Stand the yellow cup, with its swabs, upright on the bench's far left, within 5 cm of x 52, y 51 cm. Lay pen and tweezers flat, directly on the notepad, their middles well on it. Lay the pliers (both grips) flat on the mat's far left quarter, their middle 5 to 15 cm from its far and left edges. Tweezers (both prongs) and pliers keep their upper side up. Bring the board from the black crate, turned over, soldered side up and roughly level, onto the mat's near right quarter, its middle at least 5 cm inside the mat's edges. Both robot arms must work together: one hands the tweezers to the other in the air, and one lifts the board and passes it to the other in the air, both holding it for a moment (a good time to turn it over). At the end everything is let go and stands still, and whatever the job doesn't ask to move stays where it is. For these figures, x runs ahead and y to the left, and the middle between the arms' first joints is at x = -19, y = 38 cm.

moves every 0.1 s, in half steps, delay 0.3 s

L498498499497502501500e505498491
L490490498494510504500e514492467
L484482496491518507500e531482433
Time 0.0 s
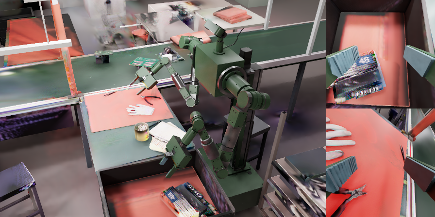C534 R451787733426563474442461571086e550800715 L505784539447583481466500594086e578799552

L485480499489526507500e547470407
L491484507488532504500e560456390
L502492518490534503500e571440379
L516502525494534498500e574426380
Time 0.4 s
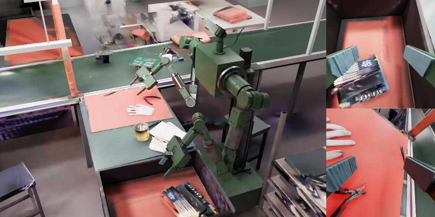C534 R451787733426563474442461571086e550800715 L504782537443580482474503597086e583796542

L531512533499534491500e570416392
L541516532502528488500e563412406
L545518529503522486500e551418425
L538516525505516487500e534436449
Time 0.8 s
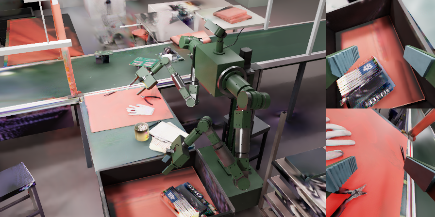C534 R451787733426563474442461571086e550800715 L505781542440580493499508600086e598783518

L522508515503508492500e519462471
L508502507e506486489
L498500506
L496500505
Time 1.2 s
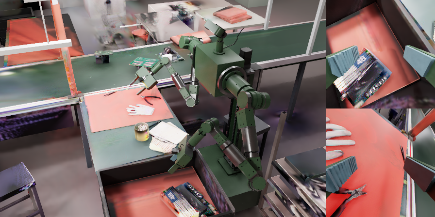C534 R451787733426563474442461571086e550800715 L514785547447585503514505599086e608768504

L496500505
L498500506
L498500506
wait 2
Re497486473
Re492470448
Re489464443
Re487458438
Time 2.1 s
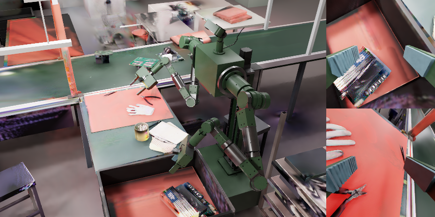C534 R451787733426563474441460571086e550799714 L515785547448585503515505599086e609767502

Re488466451
hold
hold
hold
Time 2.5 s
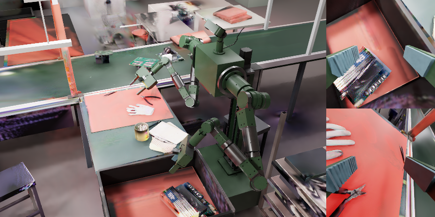C534 R451787733426563474442460571086e548794705 L515785547448585503515505599086e609767502

hold
hold
R496502494495502496500e488492491
R482504480483504489500e459486485
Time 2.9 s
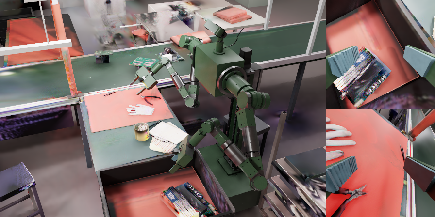C534 R451787733427563474441460571086e547792703 L515785547448585503515505599086e609767502

R465502461469508480500e426474475
R451492443457510471500e397456466
R447476429450510467500e384440461
R451456418450508462500e384424461
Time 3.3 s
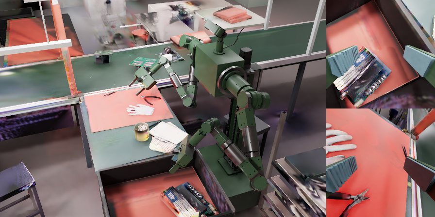C534 R449787730430565470441471575086e541789700 L515785547448585503515505599086e609767502

R457438416452504463500e389414465
R466430424457502467500e407416470
R480436439467500473500e432428477
R491456462482498485500e460452487
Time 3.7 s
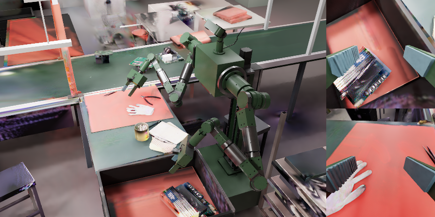C534 R439782714445568451445516582086e519777693 L515785547448585503515505599086e609767502

R495480485493498495500e485480494
R500496496
hold
hold
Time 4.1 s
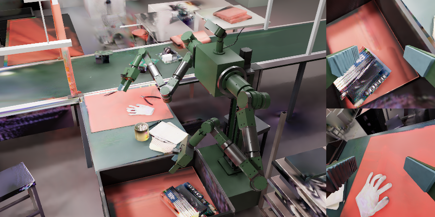C534 R435771704456564438450540577086e506765689 L515785547448585503515505599086e609767502

hold
R495494502502500501500e497500501
R479482511504502508500e487506512
R458462521505504515500e475514527
R442446530507506522500e461520543
R434430535509506527500e452526559
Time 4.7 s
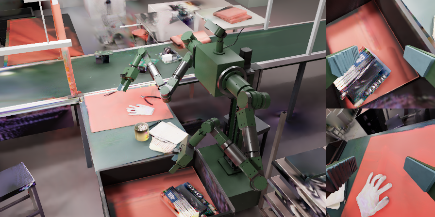C534 R434771704456565438450540577086e505764689 L515785547448585503515505599086e609767502

R429416536512504530500e442530575
R430412534516502532500e436532592
R439414526518498532500e437532607
R446424518521496529500e438530620
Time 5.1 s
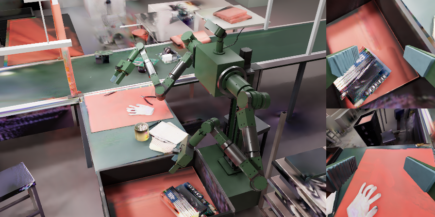C534 R421756710442559443448527581086e495769700 L515785547448585503515505599086e609767502

R457442507523494524500e442524634
R466468500524490515500e448520645
R475500499525488507500e457512655
R482530504526490499500e469506659
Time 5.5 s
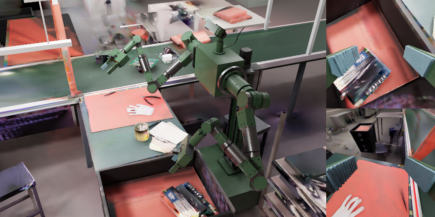C534 R409739714431552449443504582086e483775723 L515785547448585503515505599086e609767502

R487564512527492491500e480498663
R494590528526494482500e493490662
R500606551522500474500e502480656
R507618567520504469500e513474650
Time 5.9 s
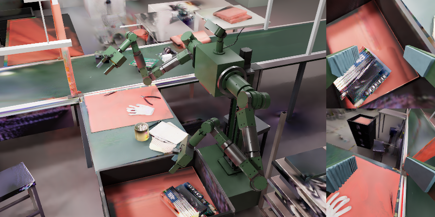C534 R404741713433558454436488576086e475777755 L515785547448585503515505599086e609767502

R514620578519508466500e520470635
R520616591517514466500e527468623
R523602594514516469500e531468607
R525586588510516474500e532470591
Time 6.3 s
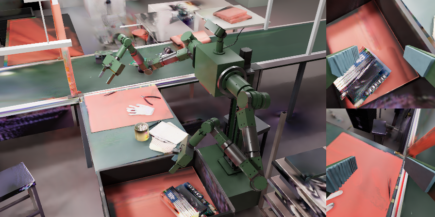C534 R405764723448577464434490575086e476774787 L515785547448585503515505599086e609767502

R523568577506516477500e529474572
R518546560504512482500e520480550
R512524532503506491500e511488528
R504508512e505496510
